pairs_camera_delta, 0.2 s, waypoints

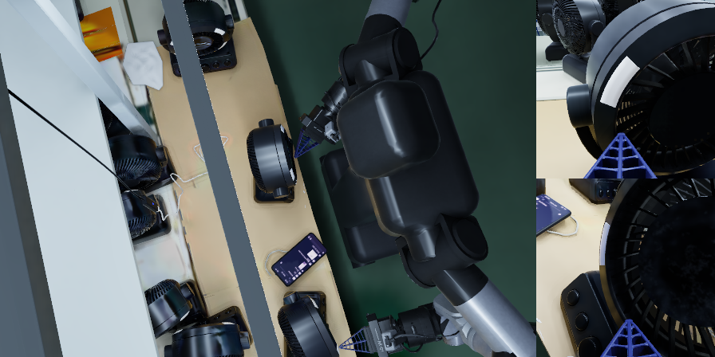R 81 -66 1496, -58 80 15, -78 -48 -40, 0. L 189 428 1351, -96 28 6, -26 -94 21, 0. Camera 1586, 0 -18 -98

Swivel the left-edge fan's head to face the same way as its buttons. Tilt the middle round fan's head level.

R: position x=-11 y=+2 z=+7 rotation rx=+2.9 ry=-2.9 rz=-1.6 | L: position x=-17 y=+23 z=-4 rotation rx=-1.1 ry=-0.3 rz=+3.0
